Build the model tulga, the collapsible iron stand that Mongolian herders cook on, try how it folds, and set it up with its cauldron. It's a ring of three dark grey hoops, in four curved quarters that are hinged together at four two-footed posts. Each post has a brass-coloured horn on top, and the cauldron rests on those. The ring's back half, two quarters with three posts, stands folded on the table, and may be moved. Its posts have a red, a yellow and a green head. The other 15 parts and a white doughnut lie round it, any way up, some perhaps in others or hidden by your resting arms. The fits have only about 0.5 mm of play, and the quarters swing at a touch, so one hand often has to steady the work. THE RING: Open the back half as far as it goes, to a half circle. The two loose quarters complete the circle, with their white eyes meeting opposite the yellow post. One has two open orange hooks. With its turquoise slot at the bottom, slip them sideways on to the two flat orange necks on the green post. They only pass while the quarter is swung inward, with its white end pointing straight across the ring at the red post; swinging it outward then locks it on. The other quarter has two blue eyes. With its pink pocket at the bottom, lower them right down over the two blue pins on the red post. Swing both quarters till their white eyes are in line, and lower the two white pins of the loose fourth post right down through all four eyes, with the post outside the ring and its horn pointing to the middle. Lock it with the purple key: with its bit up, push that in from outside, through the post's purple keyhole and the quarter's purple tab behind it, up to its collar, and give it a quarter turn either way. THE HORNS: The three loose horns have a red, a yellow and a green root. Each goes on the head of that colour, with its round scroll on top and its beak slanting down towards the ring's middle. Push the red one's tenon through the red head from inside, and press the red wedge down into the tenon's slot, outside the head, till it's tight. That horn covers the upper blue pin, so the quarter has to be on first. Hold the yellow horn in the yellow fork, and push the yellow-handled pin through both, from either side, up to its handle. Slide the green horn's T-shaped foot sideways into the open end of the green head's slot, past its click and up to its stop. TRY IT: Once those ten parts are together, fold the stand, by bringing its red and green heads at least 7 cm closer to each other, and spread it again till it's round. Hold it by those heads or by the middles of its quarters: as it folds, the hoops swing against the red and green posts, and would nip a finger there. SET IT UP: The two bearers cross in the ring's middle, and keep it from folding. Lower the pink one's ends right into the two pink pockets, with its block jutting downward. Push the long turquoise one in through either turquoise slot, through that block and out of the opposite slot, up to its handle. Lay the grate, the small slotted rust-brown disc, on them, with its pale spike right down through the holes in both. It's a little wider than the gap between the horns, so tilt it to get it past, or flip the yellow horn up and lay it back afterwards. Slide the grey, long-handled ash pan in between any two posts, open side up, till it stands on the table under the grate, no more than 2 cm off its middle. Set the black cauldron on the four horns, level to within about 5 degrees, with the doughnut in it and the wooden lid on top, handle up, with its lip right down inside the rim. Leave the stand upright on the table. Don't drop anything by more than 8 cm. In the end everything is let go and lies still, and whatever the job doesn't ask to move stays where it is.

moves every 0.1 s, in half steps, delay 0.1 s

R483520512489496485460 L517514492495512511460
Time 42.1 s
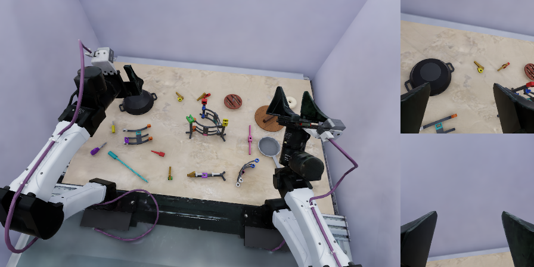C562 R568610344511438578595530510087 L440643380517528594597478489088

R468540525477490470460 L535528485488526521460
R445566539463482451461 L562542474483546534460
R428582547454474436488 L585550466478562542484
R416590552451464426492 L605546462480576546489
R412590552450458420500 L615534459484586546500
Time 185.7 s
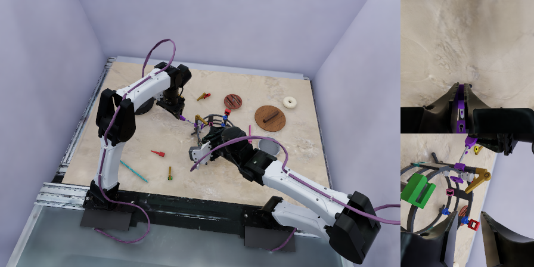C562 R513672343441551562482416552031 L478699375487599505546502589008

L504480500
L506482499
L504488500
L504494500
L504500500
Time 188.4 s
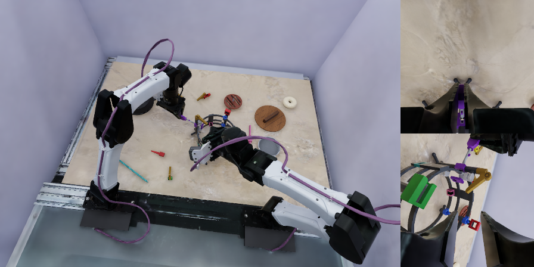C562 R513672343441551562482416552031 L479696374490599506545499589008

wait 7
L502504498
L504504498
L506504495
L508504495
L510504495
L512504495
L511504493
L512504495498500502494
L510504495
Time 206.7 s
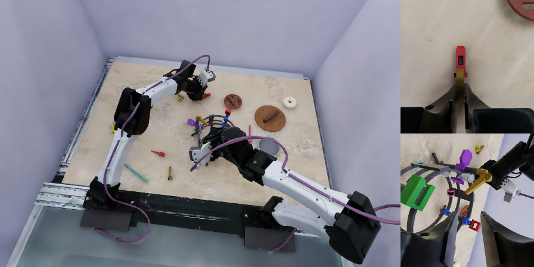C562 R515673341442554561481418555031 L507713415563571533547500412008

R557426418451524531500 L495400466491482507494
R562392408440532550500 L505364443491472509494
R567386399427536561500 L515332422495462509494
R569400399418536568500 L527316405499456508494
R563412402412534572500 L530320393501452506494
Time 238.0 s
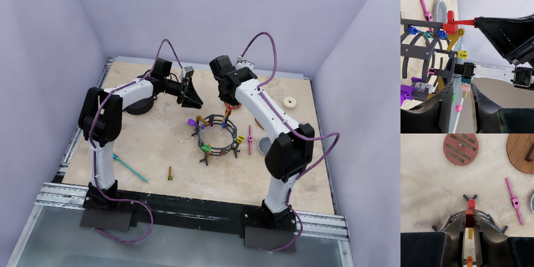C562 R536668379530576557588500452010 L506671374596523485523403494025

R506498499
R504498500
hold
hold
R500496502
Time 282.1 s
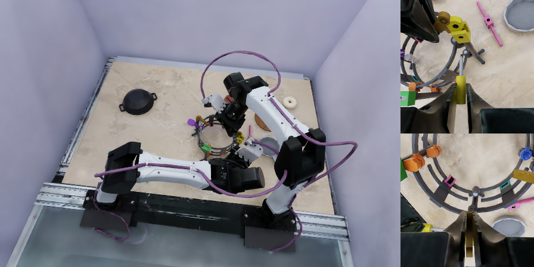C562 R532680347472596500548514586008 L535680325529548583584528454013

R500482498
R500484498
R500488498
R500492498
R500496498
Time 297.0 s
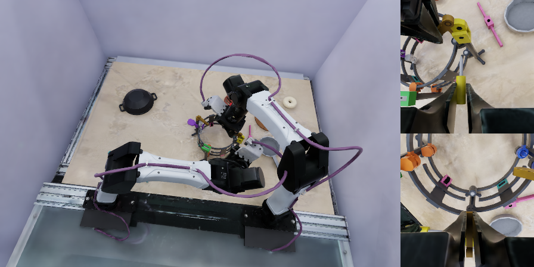C562 R533681347474597506548508587008 L535680325529548583584528454013

R498504502
R498504502
R498504502
R498504502
hold
R498502502
hold
R496508502506500497493 L505498508
R494514505510500497493 L507498513
R494514505512500497493 L509496515
R496512504508502497493 L512498517
R498508502506502497493 L513502515
R500506502 L515506513500502500490
L515512509
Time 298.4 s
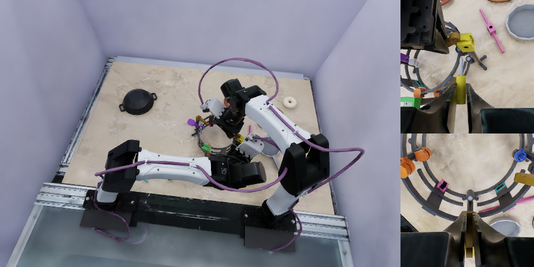C562 R532684347476597511548502587008 L536677329528547584585528455013

R504500500 L513514505
R506502499 L514512501
R506502499 L514510499
R504502500 L514510499
R506502499 L514510499
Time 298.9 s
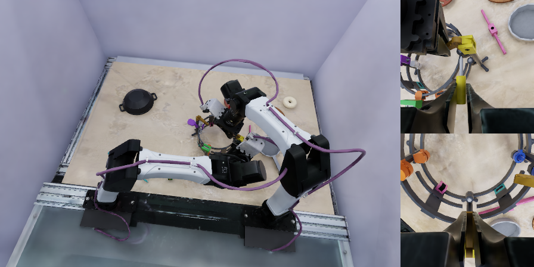C562 R532685347476596512549501587008 L536678329528547584585529455013

R506502499 L512510499
R506502499 L508506499
R506502499 L506502499
R504502498
R504502498
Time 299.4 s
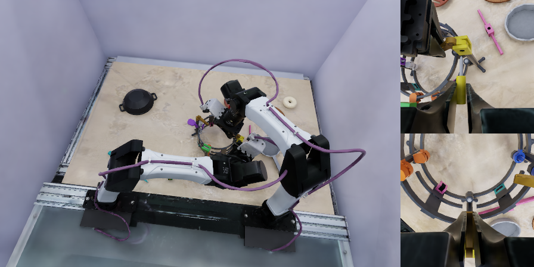C562 R532685347476596512549501587008 L537679329529547583584528454013

R502502498
R504502498
R502502498
R502502498
hold
R504502496 L501500506
R508504495 L503502510
R506502495 L503502510
R506504495 L503502506
R506504495
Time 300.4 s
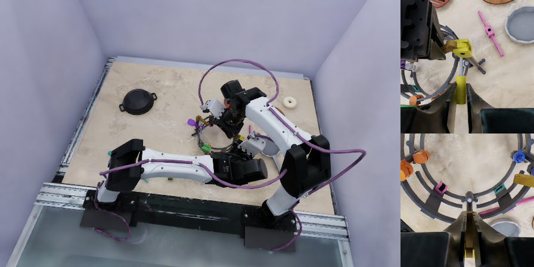C562 R532685347476596512549501587008 L537679330529547583585528455013

R506504495
R505504493
R506504495
R506504495
R506504495
R506504495
R506504495
R506504495
R506504495
R506504495
R506504495 L499500494498500498490
R505504493 L499500488
R506504495 L499500484496498498490
R506502495 L499500492
R506504495 L500502500
R506504495 L499506506
R506504495 L494510505
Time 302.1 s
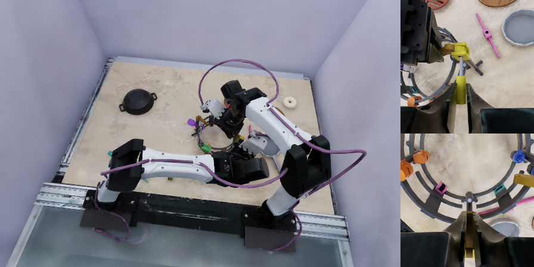C562 R532685347476596512549501587008 L539678330530548583585526454013

R506504495 L496506502
R506504495 L494504501
R506504495 L494502503
R506504495 L492504503
R506502495 L492504503
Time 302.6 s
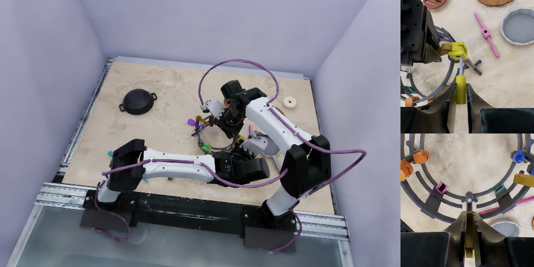C562 R532685347476596512549501587008 L539679330530548582585526454013

R506504495 L492504503
R506502495 L492504503
R506504495 L494502503
R506504495 L496502500
R506504495
R506504495
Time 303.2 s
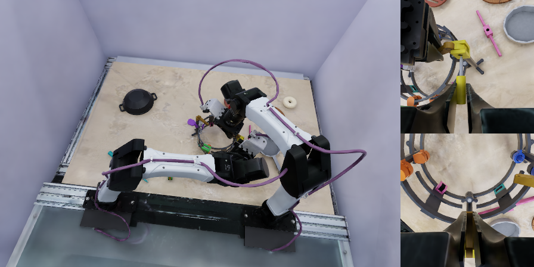C562 R532685347476596512549501587008 L538679330529549582585527454013

R506504495
R506502495 L500500502
R506502495 L503500506
R506502495 L503500508
R506502495 L505500510
R506502495 L505500512
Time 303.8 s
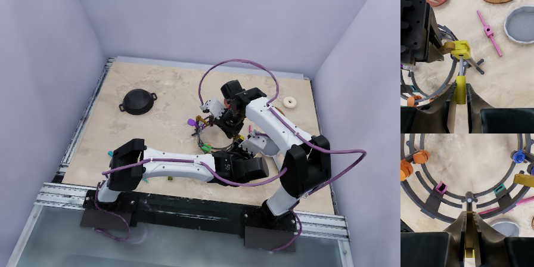C562 R532685347476596512549501587008 L538679331528549582585527455013

R506504495 L509498509500500502490
R506502495 L509500511
R506504495 L509500513
R506504495 L503502510
R506502495 L503502506
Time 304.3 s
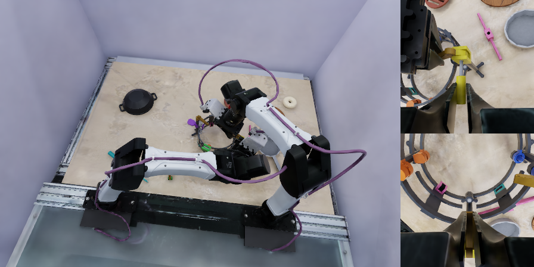C562 R532685347476596512549501587008 L539679333528549583586526456013

R506504495 L500502504
R506502495 L500502504
R506502495 L500502504
R506504495
R506502495
R506502495
R506504495
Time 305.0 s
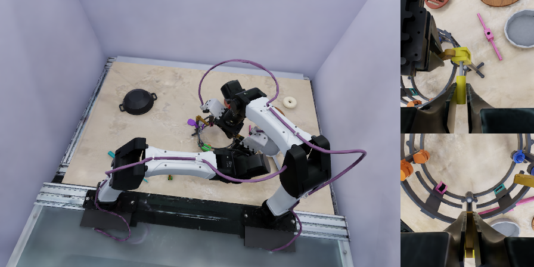C562 R532685347476596512549501587008 L539679333528549582585527455013

R506502495
R506502495
R506502495
R506502495
R506502495500500498514
R506502495500500498505
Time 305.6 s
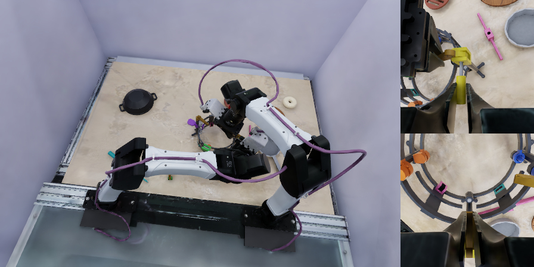C562 R532685347476596512549501587008 L539679333528549582585527455013

R506502495
R500490502502500500495
R497486506 L498502496
R497486506 L498502496
R496486504 L498502496
R496486504 L498502496
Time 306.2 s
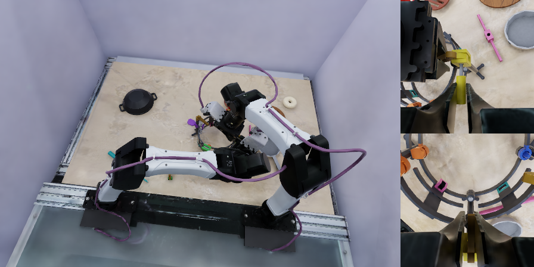C562 R533686346478597511548501588012 L540679333528549582585527455013

R496488504 L498502498
R498492502 L498502496
R500496498 L498502496
hold
hold
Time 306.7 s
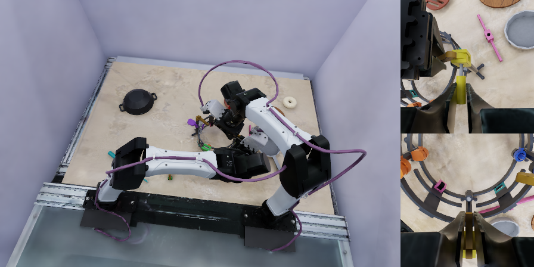C562 R533685347477597512548501588012 L540679333528549582585527455013

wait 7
L501502506502500504490
L503502512503500508490
L505502516505500510490
L507502515505500512490
L508502517505502512490
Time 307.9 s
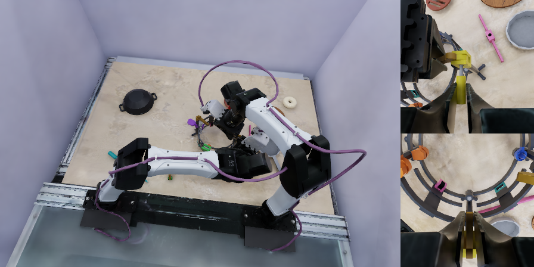C562 R533685347477597512548501588012 L540679334526549583585530456013

L510502521505502514490
L510502523505502512490
L510502523505502512490
L508502519503502508490
L505502514
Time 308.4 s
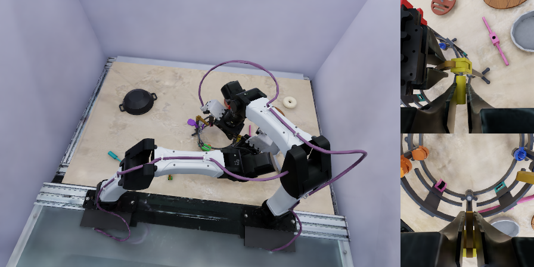C562 R533685347477597512548501588012 L542679336523547585582538457013

L505502512
L503502510
L503502510
L503502510
L503502510
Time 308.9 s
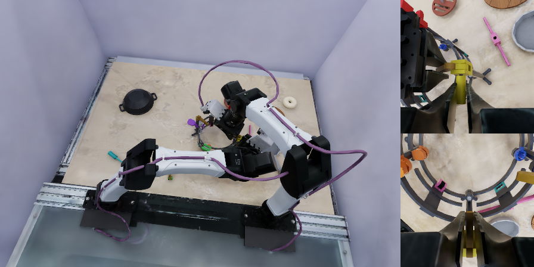C562 R533685347477597512548501588012 L542679337523547585581539457013

L503502510
L503502508
L503502506
L502502502
hold
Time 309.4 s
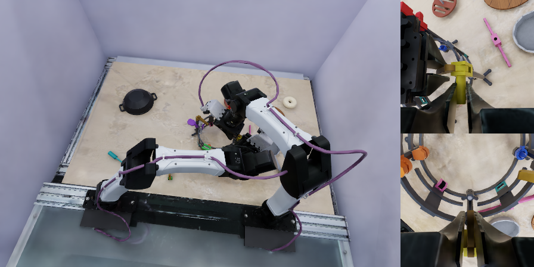C562 R533685347477597512548501588012 L542679338523547585581539456013

hold
hold
R498500500500500500522 L502502500500500498514
R498500500500500500522 L502502500500498498513
R500500500500500500516 L502504500500498498512
R502500498 L505496491499500494500
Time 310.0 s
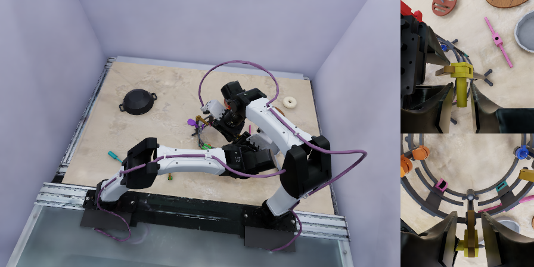C562 R533685346477597512548501588034 L541682340521549585581541457025

R500492496 L501482466492500483500
R497482494498500500500 L493480450486498475500
R497474494496500500500 L484476439483498467500
R499464494 L478468432485500465500
R498446496498502500500 L471462426483500463500
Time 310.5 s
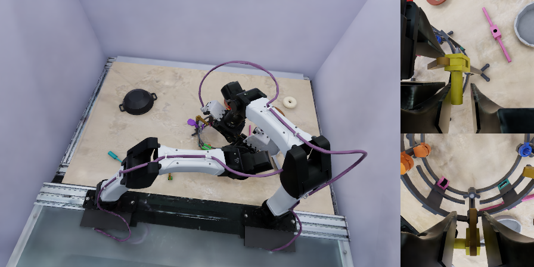C562 R533684345478597510548502588034 L538685335522553582583533456025

R496434496 L471462428482498459500
R496424500500506500500 L442484439471490467500
R499420506502510502500 L411504448464482475500
R535440487505532506500 L377520451452472482500
R573462467509552509500 L351530450445466489500
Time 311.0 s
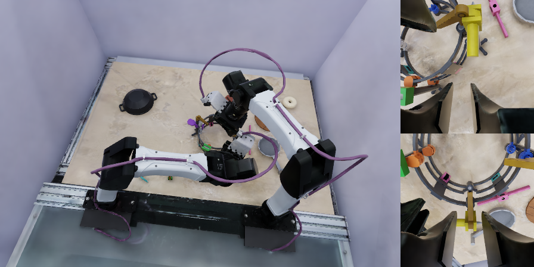C562 R532673347476596514550500586034 L529686326526561575588516456025

R620478434509572511500 L335534453441458491500
R647478422515586513500 L329538454439454494500
R640478431517584512500 L329540452441450495500
R627484440517576510500 L331542450442448497500
R599492459511560507500 L345540452448450499500
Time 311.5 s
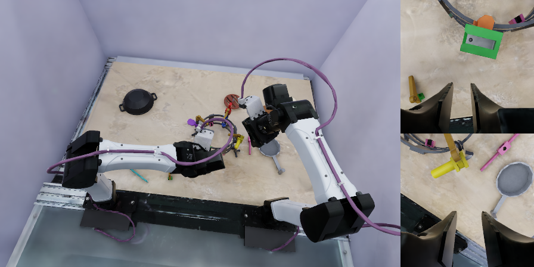C562 R559666331481592534586499551034 L496694320509585553598501481025

R577500469507546505500 L357536457452452500500
R541504486502526504500 L388526464464462501500
R518506494498512504500 L409520472474470502500
R500506502 L442512477484484503500
R496506504 L462506479490492503500
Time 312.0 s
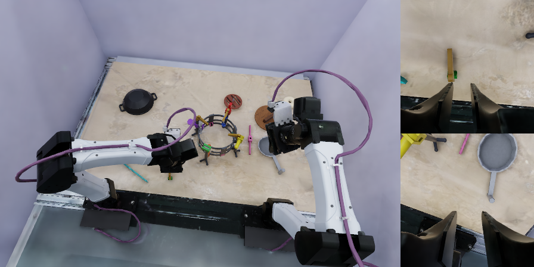C562 R569666327487590541594498533034 L476700317499594535600499505025

R496506504 L478502484494496503500
R498506504 L480500484
R498506504 L481500486
R498506504 L481500488
R500504504 L481500490
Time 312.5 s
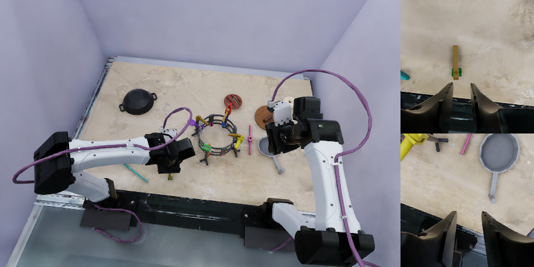C562 R569666327486590540594500533034 L475700316498594533600499507025

L487498491
L493500495
hold
hold
hold
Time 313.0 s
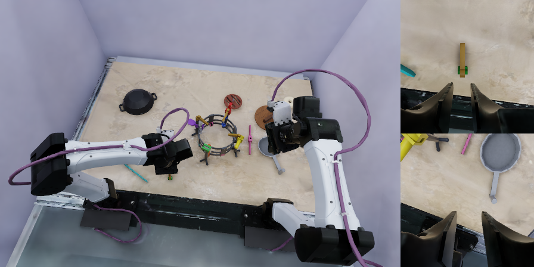C562 R569667327486591540594500533034 L473700315497595532600500508025

hold
L502512500500502500510
L502524502500502500510
L504534502500500498508
L510538503
L515528507
L517516506
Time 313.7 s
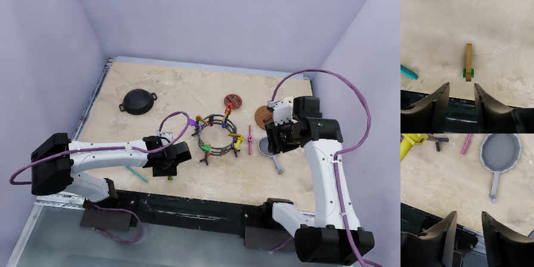C562 R569667327486591540594500533034 L471705314495595531600503508035

L519506508501500494500
L517504506
L513504507
L513510505
L511516505
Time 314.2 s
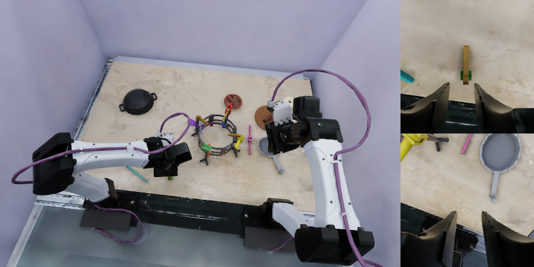C562 R569667327486591540594500533034 L472705314497595532600501508035

L506520503
L504522502
L504520502
L506520499
L506520501
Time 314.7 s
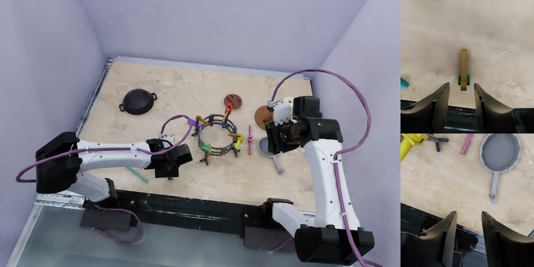C562 R569667327486591540594500533034 L472709314497595532600501508035

L506518501
L504512502
L504506502
L504502502
L504502502
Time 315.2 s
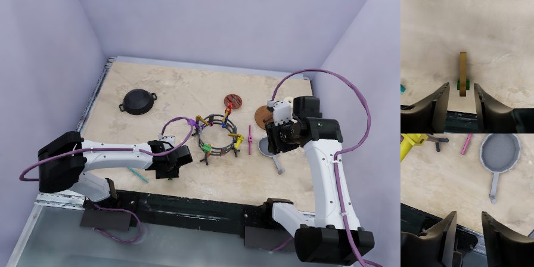C562 R569667327486591540594500533034 L473711315497595532600501508035

hold
hold
hold
hold
hold
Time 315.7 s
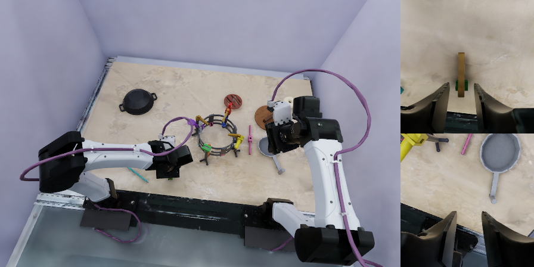C562 R569667327486591540594500533034 L473711315497595532600500508035

L500500498500502500466
L500500500500502500466
L500500500500500500477
L500500500500500500494
L498500500500500500494
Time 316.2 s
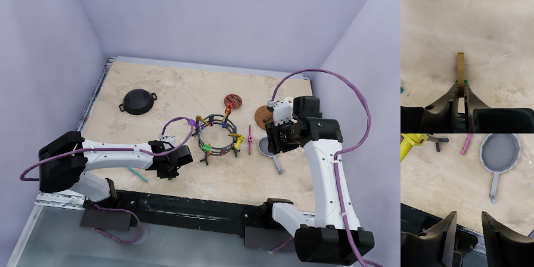C562 R569667327486591540594500533034 L473711315497595532600500508008

L498500500500500500494
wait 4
R490498505510482495500 L491478495498504504494
R481496512521466490500 L483458490497506508494
R461498512535442483500 L498436504495518509494
R444502507544424478500 L518414520493528509494
R432510500550412475500 L557396551490546505494
R430510503556408473500 L573392570486556505494
R428510505559408470500 L578398581485564509494
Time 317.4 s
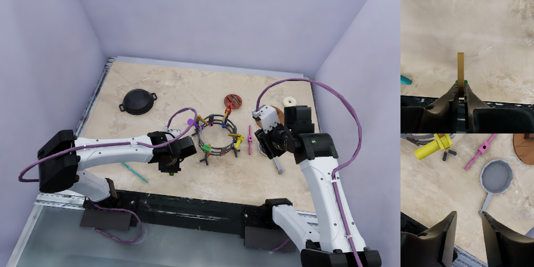C562 R561666328478582552577482561034 L478700318500596530600501496008

R426506507563408470500 L578398581485566509494
R424504507567410470500 L573402574489564507494
R425502509572412471500 L569404570490560505494
R420500507576412473500 L560420559496550500494
R418498506578414475500 L557434551498538498494
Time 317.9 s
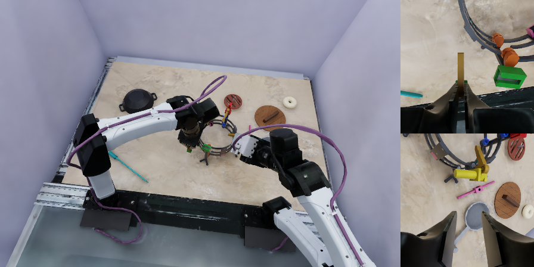C562 R547668326456565562531446579034 L497682336508597524593501464008

R414494502582416476500 L546474524500524498494
R409494496584416478500 L542504502500512500494
R415496494581424482500 L523514490500508502494
R421498491575432485500 L515506491
R439506492557448489500 L512496495
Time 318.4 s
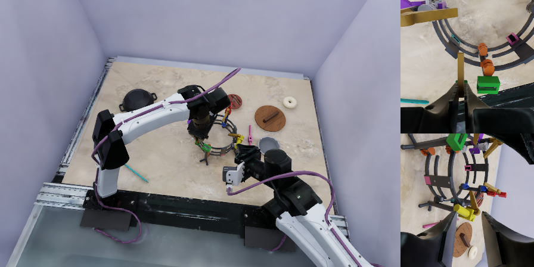C562 R533670324432543559487413548034 L504680340510597522588501453008

R453510488543460492500 L508494501
R467508493528474497500 L506494501
R477504492518482498500 L506494501
R481502494510486501500 L506494501
R485504493506490499500 L506494501
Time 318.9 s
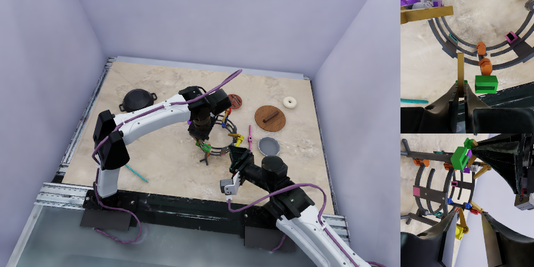C562 R529671324425536556478407530034 L504680340511597522588501453008

R487506493504492500500 L506494501
R491510495502494500500 L504494502
R491510495 L502494502
R496510496 L502496504
R496502496 L502496504
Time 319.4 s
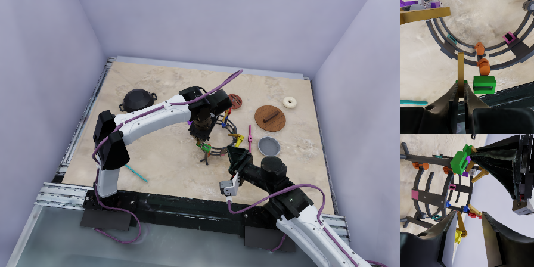C562 R528672323424536554477407528034 L505680340511597522588500453008

L500496502
L500496502
L500496502
L500496502
L500496502
L500496502
L500496502
L500496500
L500496500
R490514505489502507466 L500496500
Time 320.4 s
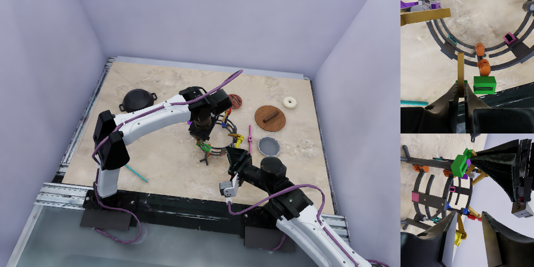C562 R527672323423535554477407528034 L505680340511597522588501453008

R479528508477502514466 L502496500
R467542511466504521478 L500496500
R459548510458504526500 L500496500
R455538508461502530500 L500496500
R457522508467502533500 L502496500
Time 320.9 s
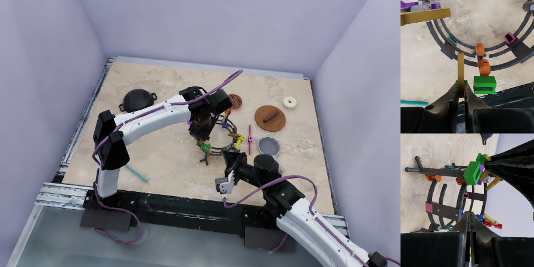C562 R523680324422539549483412544000 L505680340511597522588501453008

R463512508473502531500
R466502505478502526500 L502496500
R468496505484500522500 L504496498
R470496505488500519500 L506496497
R474500502487500515500 L506498495
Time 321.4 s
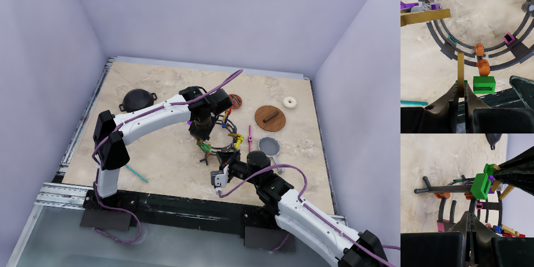C562 R518684326419536546494417555000 L505680340512597523588500452008

R476498504491500513500 L505500493500498498493
R476498504493500509500 L503504492500498500493
R480494506497500508500 L503506494
R484494505497500506500 L503504494
R493490507499502506500 L502504496
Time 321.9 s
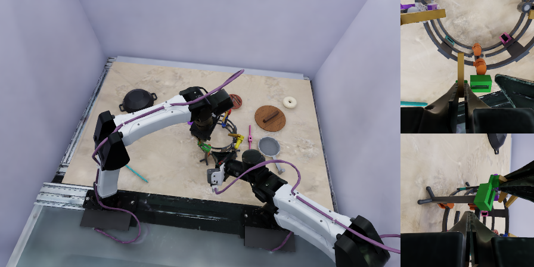C562 R515685327418536544495419559000 L506679339513596523587500451008

R494490505 L500506498
R496492504 L500506498
R496492504 L500506498
R496494502 L500506498
R498496502 L500504498
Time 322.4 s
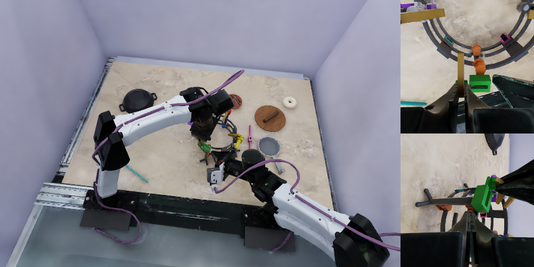C562 R514685327417535544497419559000 L506679339513596523588500452008

R498494502 L500506498
R498494502 L498506498
R498494502 L498506498
R498494502 L498506498
R498494502 L496504498
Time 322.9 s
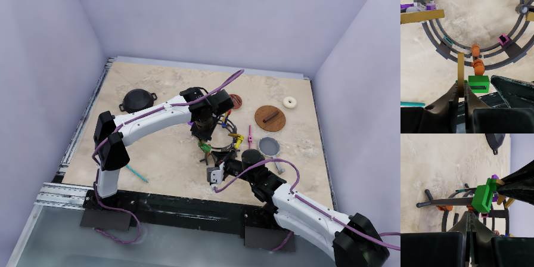C562 R514685327417535544498420560000 L507679339513596524588500453008

R498494502 L496504498
R498496502 L498504498
hold
hold
hold
hold
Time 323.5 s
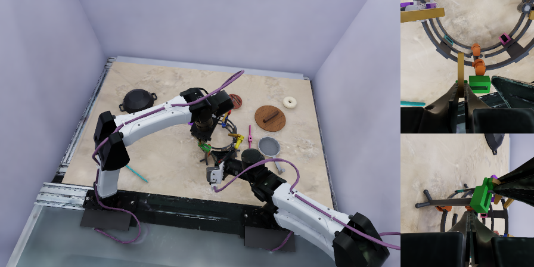C562 R514684327417535544498420560000 L506680339512596523588500453008

hold
L502500498502500500493
L506500497
L508500495
L510498497
L510498497
L512498497
L512498497
